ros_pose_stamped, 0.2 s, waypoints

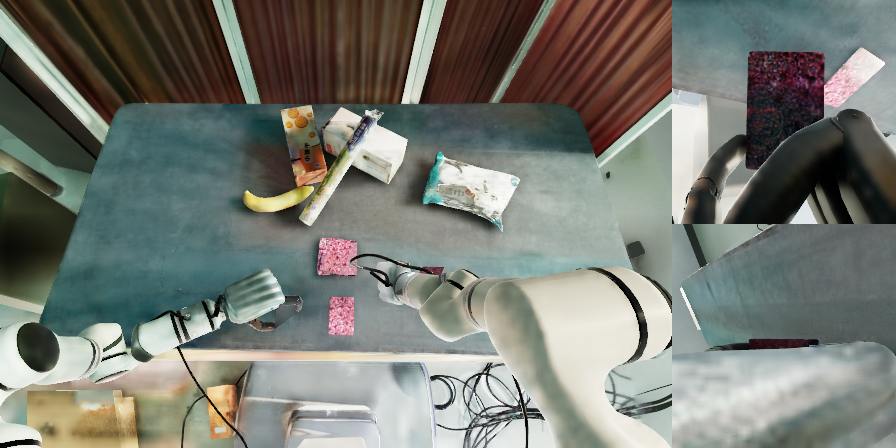R 386 -199 88, -12 -69 -71, 26 67 -70, 55, tips -23 88 134, -31 133 144, -31 81 87, -46 85 74, -65 86 72. L 335 92 93, -30 -45 -84, 50 -83 26, 54, tips 6 87 136, 19 133 146, 23 83 92, 38 90 76, 56 92 67. Camera 194 -30 854, 42 1 -91, -2 -100 -2
right_pose: {position: {x: 0.3859, y: -0.1988, z: 0.0878}, orientation: {x: -0.147, y: -0.913, z: 0.380, w: 0.006}}
right_gripper: {position: 0.0546}
right_thumb: {thumb_x: -0.0225, thumb_y: 0.0878, thumb_z: 0.1342}
right_index: {index_x: -0.0314, index_y: 0.1326, index_z: 0.1440}
right_middle: {middle_x: -0.0305, middle_y: 0.0812, middle_z: 0.0873}
right_ring: {ring_x: -0.0459, ring_y: 0.0851, ring_z: 0.0741}
right_little: {little_x: -0.0653, little_y: 0.0856, little_z: 0.0718}
left_pose: {position: {x: 0.3352, y: 0.0916, z: 0.0931}, orientation: {x: 0.933, y: 0.226, z: -0.206, w: 0.190}}
left_gripper: {position: 0.0544}
left_thumb: {thumb_x: 0.0057, thumb_y: 0.0875, thumb_z: 0.1364}
left_index: {index_x: 0.0193, index_y: 0.1334, index_z: 0.1462}
left_middle: {middle_x: 0.0234, middle_y: 0.0826, middle_z: 0.0921}
left_ring: {ring_x: 0.0384, ring_y: 0.0900, ring_z: 0.0764}
left_little: {little_x: 0.0564, little_y: 0.0917, little_z: 0.0672}

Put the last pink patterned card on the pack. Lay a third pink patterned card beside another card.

right_pose: {position: {x: 0.4092, y: -0.1440, z: 0.0793}, orientation: {x: -0.145, y: -0.939, z: 0.309, w: -0.034}}
right_gripper: {position: 0.0434}
right_thumb: {thumb_x: -0.0226, thumb_y: 0.0877, thumb_z: 0.1343}
right_index: {index_x: -0.0314, index_y: 0.1322, index_z: 0.1440}
left_pose: {position: {x: 0.3345, y: 0.1012, z: 0.0918}, orientation: {x: 0.947, y: 0.209, z: -0.167, w: 0.179}}
left_gripper: {position: 0.0426}
left_thumb: {thumb_x: 0.0057, thumb_y: 0.0874, thumb_z: 0.1365}
left_index: {index_x: 0.0193, index_y: 0.1333, index_z: 0.1461}
